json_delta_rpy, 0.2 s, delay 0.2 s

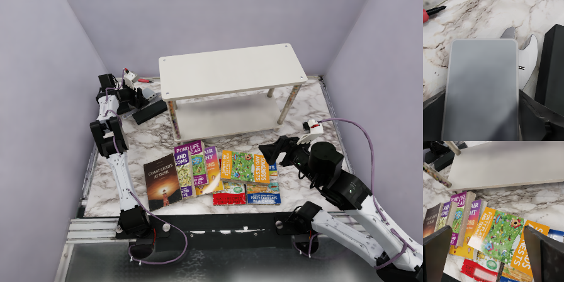R 203 -166 277, 86 42 -30, 28 -87 -40, 87. L 627 374 25, 61 -64 -46, -67 -73 13, 74. Camera -146 52 945, 49 -2 -87, -3 -100 0

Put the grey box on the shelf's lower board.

{"left": {"position": {"x": -5.5, "y": -1.7, "z": 30.5}, "rotation": {"roll": 0.2, "pitch": -0.1, "yaw": -0.1}, "grip": 0.66}}
